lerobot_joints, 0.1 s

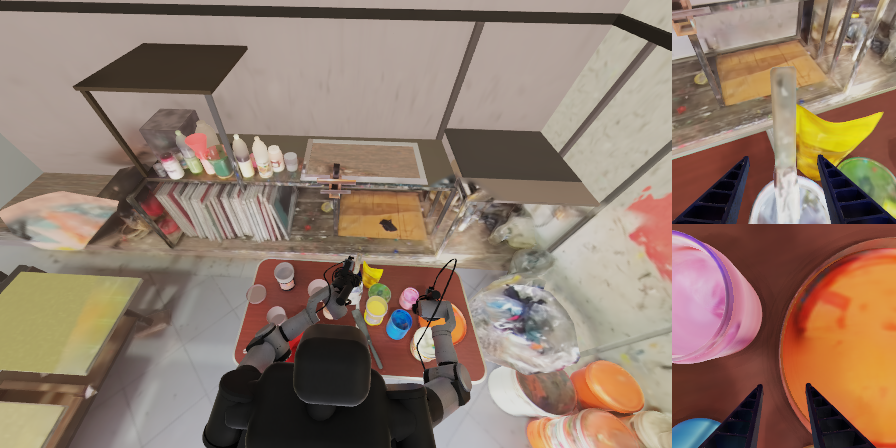R joints -28 -44 8 -68 -39 67 -72, 446 -449 73, 36 -11 -93, -29 -96 0, 36. L joints -51 8 -40 -79 -4 53 44, 572 -94 252, 82 -33 -47, -35 -94 4, 57. Camera -43 -34 1349, 63 3 -77, 5 -100 1
{"right_j1.pos": -27.9, "right_j2.pos": -43.6, "right_j3.pos": 8.2, "right_j4.pos": -68.2, "right_j5.pos": -39.1, "right_j6.pos": 66.6, "right_j7.pos": -72.0, "right_grip.pos": 35, "left_j1.pos": -51.4, "left_j2.pos": 7.9, "left_j3.pos": -40.0, "left_j4.pos": -78.5, "left_j5.pos": -4.2, "left_j6.pos": 53.3, "left_j7.pos": 43.9, "left_grip.pos": 55}

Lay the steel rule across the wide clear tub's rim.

{"right_j1.pos": -27.9, "right_j2.pos": -43.6, "right_j3.pos": 8.2, "right_j4.pos": -68.5, "right_j5.pos": -39.1, "right_j6.pos": 66.6, "right_j7.pos": -71.9, "right_grip.pos": 34, "left_j1.pos": -53.0, "left_j2.pos": 9.7, "left_j3.pos": -42.7, "left_j4.pos": -78.3, "left_j5.pos": -2.9, "left_j6.pos": 53.3, "left_j7.pos": 40.6, "left_grip.pos": 55}
